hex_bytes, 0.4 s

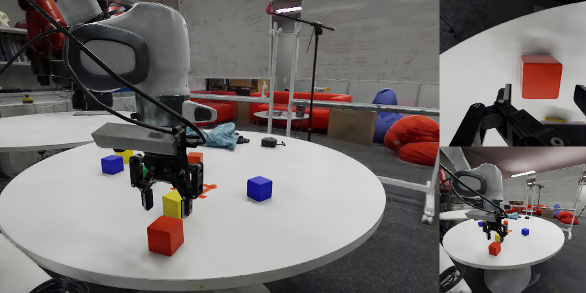R -97 248 453, -2 100 -1, -94 -1 35, 72. Camera 322, 0 26 96, 100 0 0

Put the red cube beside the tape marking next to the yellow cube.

8067FF80280080080024D
